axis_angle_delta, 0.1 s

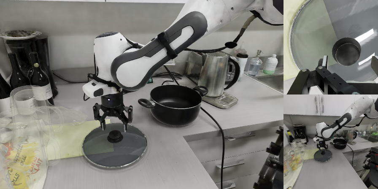R 681 284 75, -1 -1 -100, -85 -52 2, 75. Camera 256 654 515, 56 -69 -46, -77 -64 2

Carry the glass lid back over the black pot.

position: 0.2 0.2 -1.5; rotation: 0.59 -0.81 -0.06 1.1; gripper: 7.5
